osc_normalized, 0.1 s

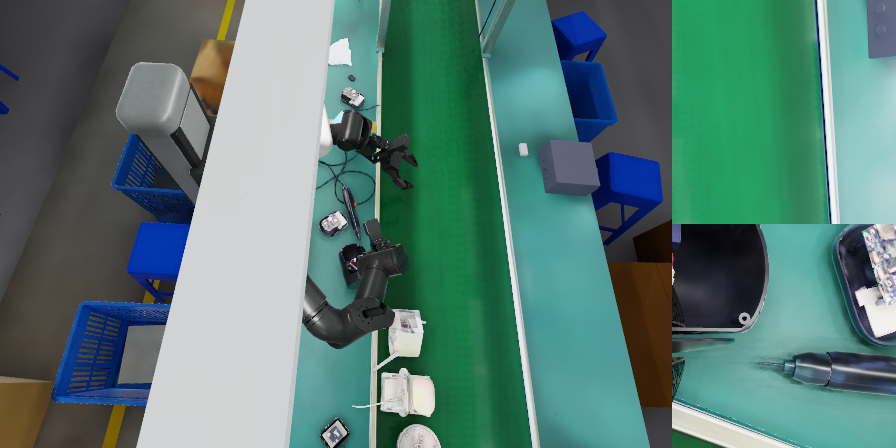R 296 -83 58, -22 31 -93, 91 42 -7, 18. L 481 223 138, 80 -14 -58, -17 -99 1, 92. Camera 214 -514 1368, -3 39 -92, 100 7 0

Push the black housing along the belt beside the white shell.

[0.059, -0.016, 0.070, 0.003, 0.004, -0.037, 0.99, 0.000, 0.000, 0.000, 0.000, 0.000, 0.000, -1.00]
